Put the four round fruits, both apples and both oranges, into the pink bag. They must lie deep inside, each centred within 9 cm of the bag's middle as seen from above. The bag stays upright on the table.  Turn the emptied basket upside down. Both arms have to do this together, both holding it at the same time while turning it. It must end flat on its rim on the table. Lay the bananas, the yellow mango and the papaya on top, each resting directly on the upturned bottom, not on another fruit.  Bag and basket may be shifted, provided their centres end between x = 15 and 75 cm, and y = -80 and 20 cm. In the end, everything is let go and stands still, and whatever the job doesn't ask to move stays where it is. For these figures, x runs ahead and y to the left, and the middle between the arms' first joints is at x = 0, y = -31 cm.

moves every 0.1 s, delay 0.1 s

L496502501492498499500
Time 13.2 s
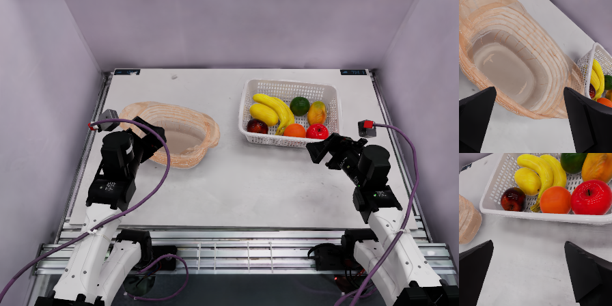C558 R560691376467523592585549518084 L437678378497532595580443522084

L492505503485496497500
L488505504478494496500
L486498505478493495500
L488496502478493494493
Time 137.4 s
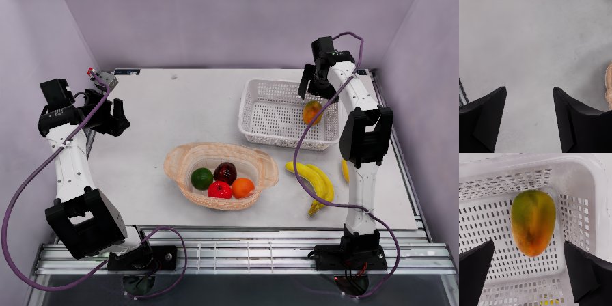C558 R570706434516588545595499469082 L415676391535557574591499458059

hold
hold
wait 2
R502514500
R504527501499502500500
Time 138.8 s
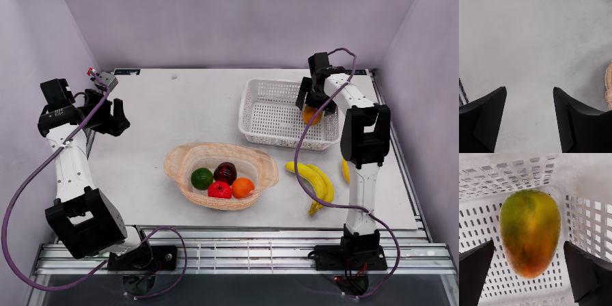C558 R571720433517588544595498468082 L415676391535557574591499458059

R503515504
R503517502
R503518502
R503513501
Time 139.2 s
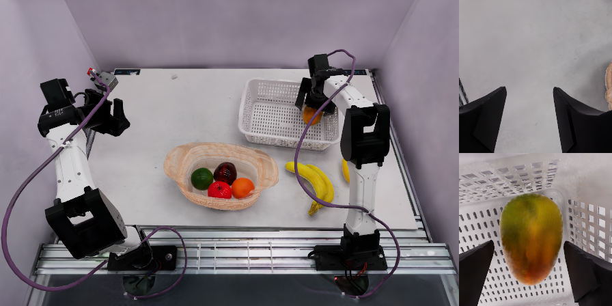C558 R571722434517587546595499468082 L415676391535557574591499458059

R503506501
R503505501
R503505501
R503505501
R503505501
R502505501
R501505501
R501505501
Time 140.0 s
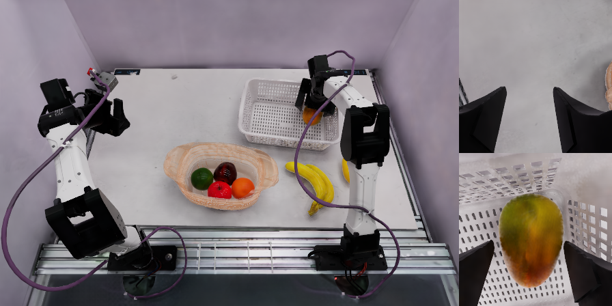C558 R571722434517587546595499467082 L415676391535557574591499458059

R501506500
R501507499
R501508498
R501506499
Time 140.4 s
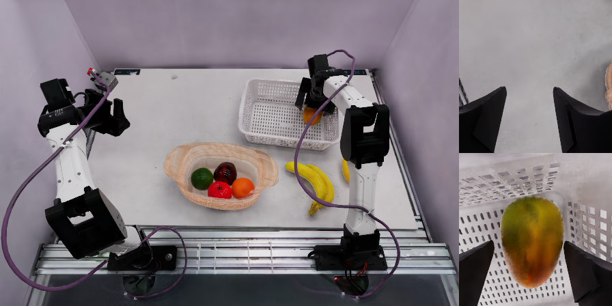C558 R571723435517587546595499467082 L415676391535557574591499458059

R501503499
hold
R500498501
R500498501
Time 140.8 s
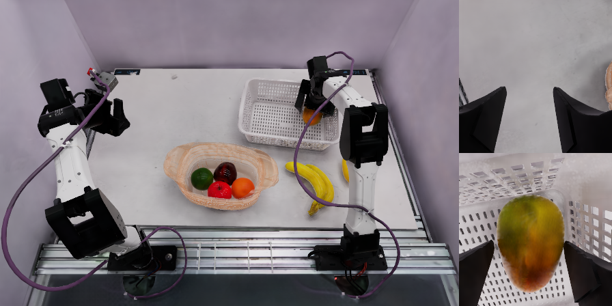C558 R571724434517588545595498467082 L415676391535557574591499458059

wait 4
R500499500501500500460
R500499500501500500460
R500499500501500500471
R500499500501500500474
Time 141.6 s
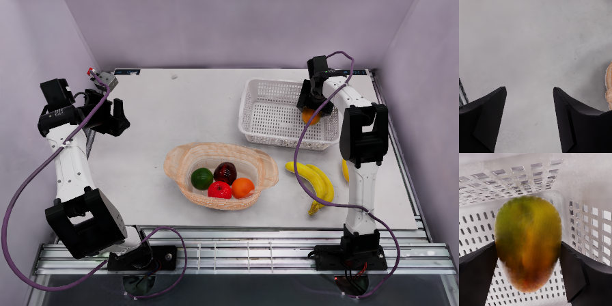C558 R571724434517588545594498467069 L415676391535557574591499458059

R500499500501500500474
R500499500501500500474
hold
hold
hold
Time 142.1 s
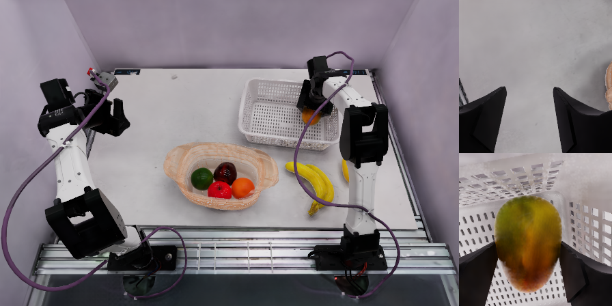C558 R571724435517588545594498467069 L415676391535557574591499458059

hold
R500493498
R500488498
R500478496
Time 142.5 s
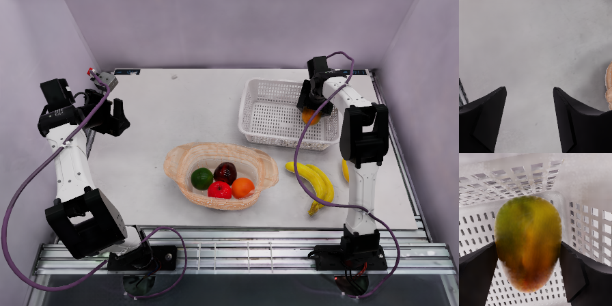C558 R571724434517587546594499467069 L415676391535557574591499458059

R501468495
R501451493
R501435495
R507421497502498500490
R512416495502496500490
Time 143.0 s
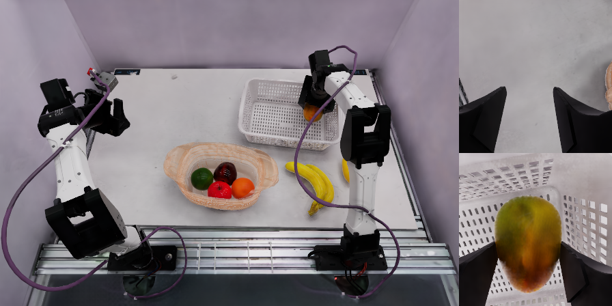C558 R571715434517588545594498467069 L415676391535557574591499458059

R529426490501492500490
R542441484499488500490
R548465481496486500490
R546476484496484500490
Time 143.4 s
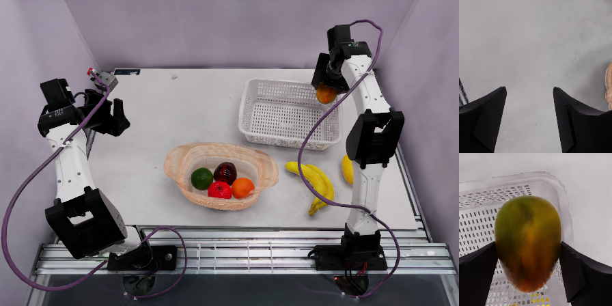C558 R581694435517585550595500469069 L415676391535557574591499458059

R537481489499482500490
R531487494500480500490
R530491497501479501490
R531495499501480501490
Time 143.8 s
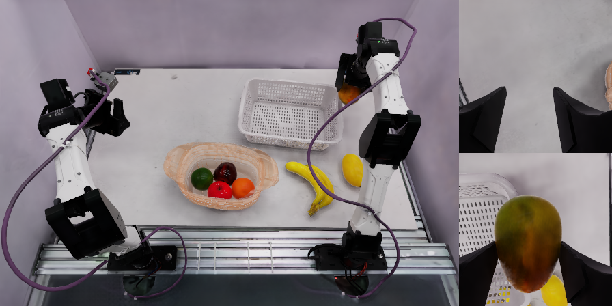C558 R597693432513587548598498479069 L415676391535557574591499458059

R530505502501481501490
R528515505500482501490
R523523509499482502490
R520536510498484502490
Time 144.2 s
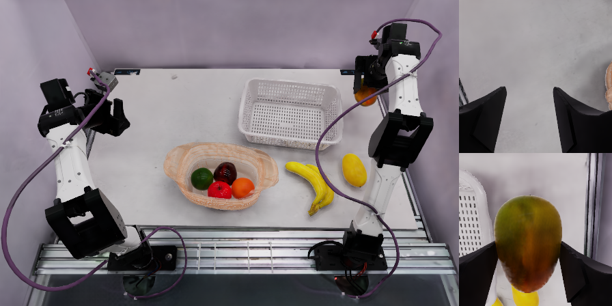C558 R609693431508586550599497490069 L415676391535557574591499458059

R519546511498485503490
R518546511499487503490
R514547510500488503490
R511546511501490503490
